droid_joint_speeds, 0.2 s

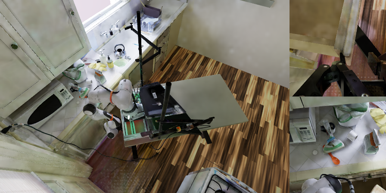R joints -13 99 9 -102 -109 132 47, 152 -55 -425, -18 -55 -81, -86 49 -14, 45. Camera -42 619 1294, -10 -52 -85, -98 19 0

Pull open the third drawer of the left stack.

[0.09, -0.01, -0.03, 0.01, 0.07, 0.06, 0.02, 0.50]
